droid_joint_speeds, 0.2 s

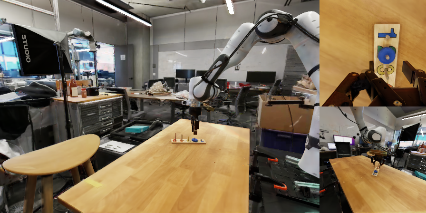R joints -14 29 1 -119 0 148 -43, 565 -135 71, -1 0 -100, -49 87 1, 54. Camera 263 828 432, 49 -85 -20, -86 -50 1

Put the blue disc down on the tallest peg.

[0.01, 0.09, 0.00, 0.01, -0.01, 0.08, 0.01, 0.38]
